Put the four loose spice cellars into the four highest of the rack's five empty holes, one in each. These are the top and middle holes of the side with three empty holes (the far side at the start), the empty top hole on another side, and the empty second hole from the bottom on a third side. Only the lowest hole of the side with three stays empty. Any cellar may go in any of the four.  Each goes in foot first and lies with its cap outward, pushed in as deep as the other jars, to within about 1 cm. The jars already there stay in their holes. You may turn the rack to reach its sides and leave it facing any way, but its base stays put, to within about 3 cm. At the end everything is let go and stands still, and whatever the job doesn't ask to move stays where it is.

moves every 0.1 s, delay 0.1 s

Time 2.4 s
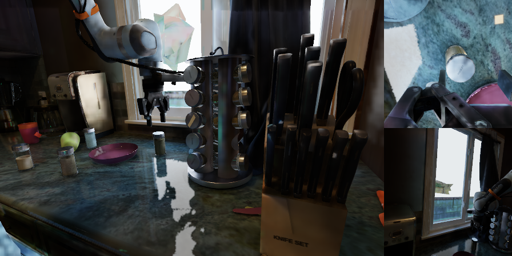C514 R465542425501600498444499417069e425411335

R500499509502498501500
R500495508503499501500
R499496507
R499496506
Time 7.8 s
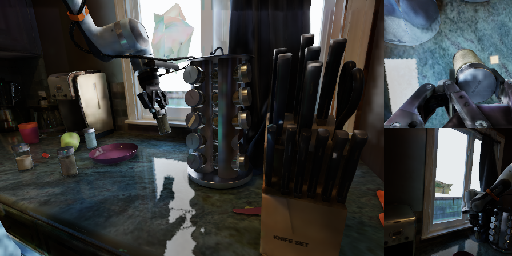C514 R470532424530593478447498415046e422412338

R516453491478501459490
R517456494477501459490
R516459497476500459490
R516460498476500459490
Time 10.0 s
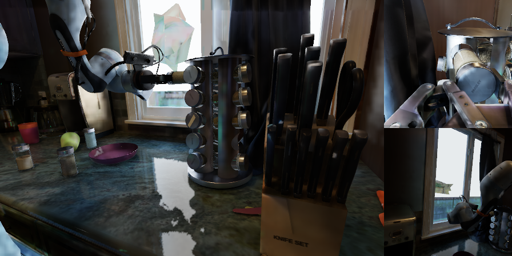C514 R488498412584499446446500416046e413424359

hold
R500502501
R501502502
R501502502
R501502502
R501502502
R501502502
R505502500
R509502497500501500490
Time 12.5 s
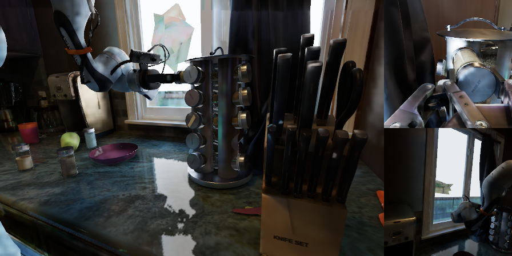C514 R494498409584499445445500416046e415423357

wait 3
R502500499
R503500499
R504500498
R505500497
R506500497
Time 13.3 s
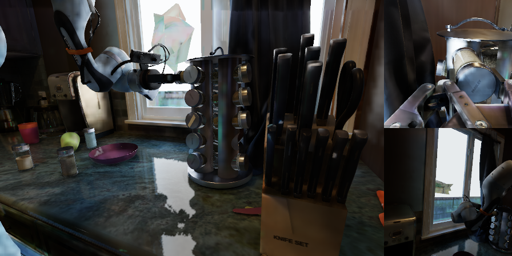C514 R495498408584499445445500416046e415423357

R506500496
R506500496
R505500496
R504499497
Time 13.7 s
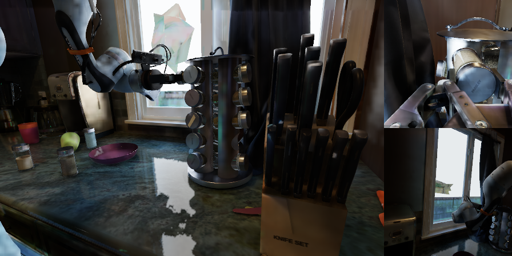C514 R496498408584499445445500416046e416423357

R502499498
R501499499
hold
hold
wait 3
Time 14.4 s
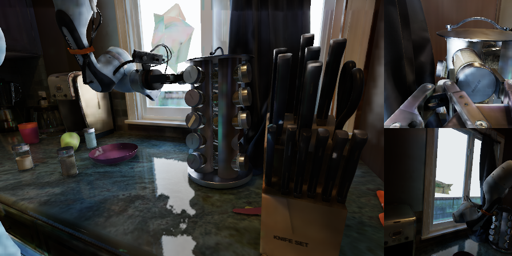C514 R497498407584499445445500416046e416422356

hold
hold
hold
hold
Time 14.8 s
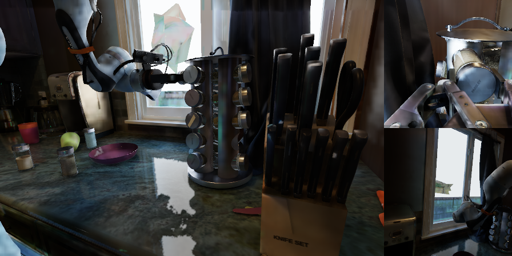C514 R497498407584499445445500416046e416422356

hold
hold
hold
hold
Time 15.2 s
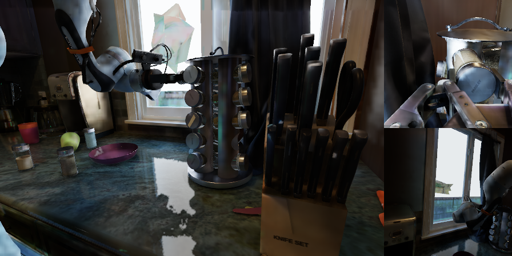C514 R497498407584499446446500416046e416422356

hold
R504500497
R508500495
R515500491
R520500488
R524500486
R527500484
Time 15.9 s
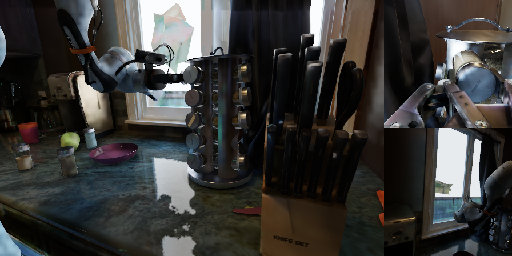C514 R500498405584498445445499416046e416422356

R527500483
R526499484
R518499489
R510499494
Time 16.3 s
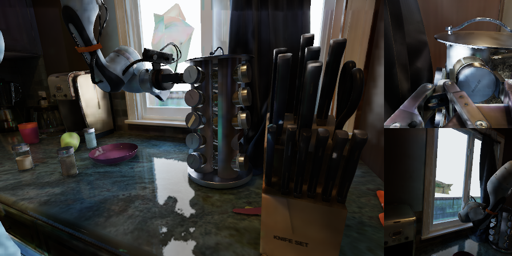C514 R508498400583498445445499417046e418421354

R504500498
hold
hold
hold
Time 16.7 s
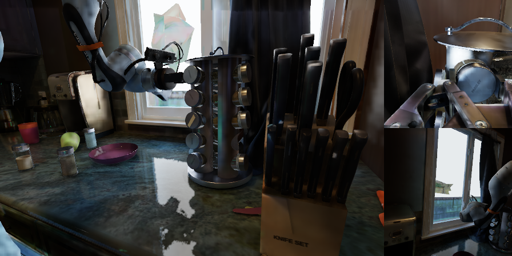C514 R509498399584499445445499416046e419420353

hold
hold
hold
hold
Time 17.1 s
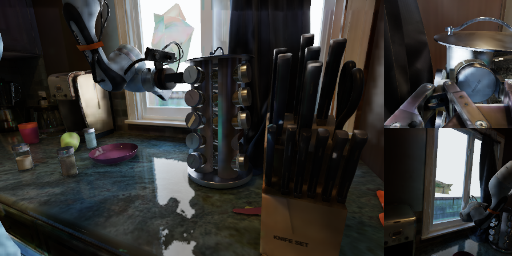C514 R510498399584499445445500416046e420420353

hold
hold
R500500500500501500522
R500500500500501500522
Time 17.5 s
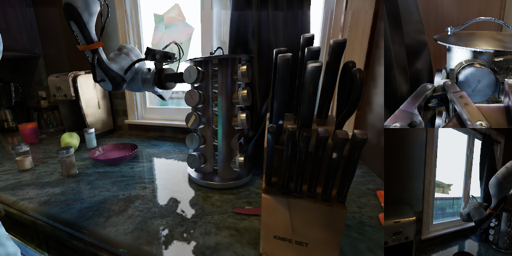C514 R510498399584499445445500416046e420420352

R493499499500501500522
R487499497500500501515
R479500492500499501506
R472500486500498501500
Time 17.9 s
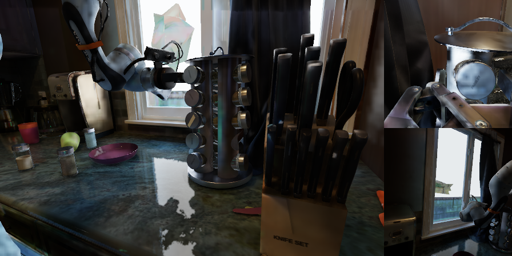C514 R509498399584500446446500416068e419419352

R467500478500496500500
R465499472500495500500
R467498467500495500500
R470497462499494499500
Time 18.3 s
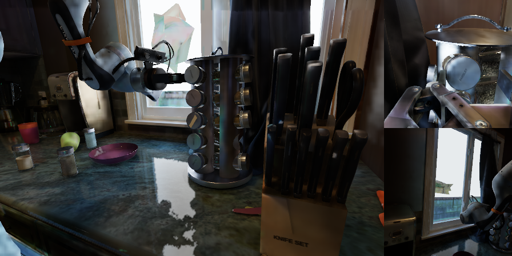C514 R501498396587501450450500413069e418416347

R475497459499494499500
R479496456499494499500
R484496454499494499500
R489496453499494499500
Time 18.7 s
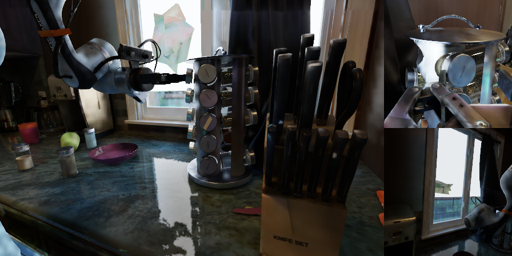C514 R494499388590500457457500410069e416411337

R494496452500494500500
R499497452500494500500
R504497453501494501500
R508498455501494501500
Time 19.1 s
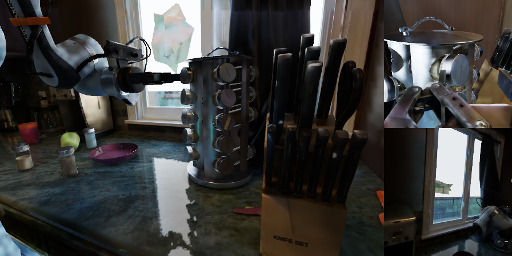C514 R492498377593498463463499407069e416407326

R513499457501494502500
R517499458501494502500
R520499461501495502500
R521499465501496502500
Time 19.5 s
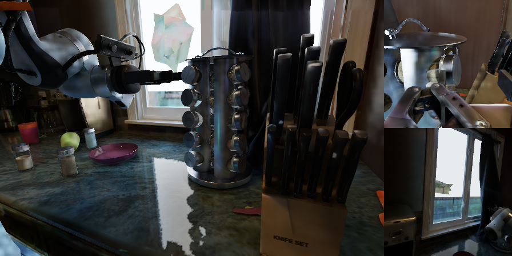C514 R494498366596498471471499404069e416405314

R517499475502498503500
R511500484502499503500
R506500492
R503500497
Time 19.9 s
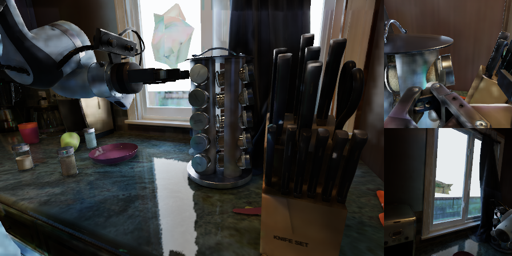C514 R498497359597498474474500403069e417404304

R503501499
R503501499
R503501499
R502500500
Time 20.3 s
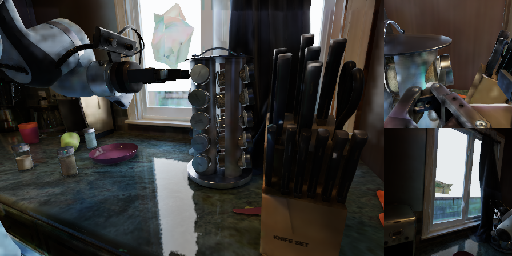C514 R498498358597500474474501403069e417404302

hold
hold
R500499502
R500499502
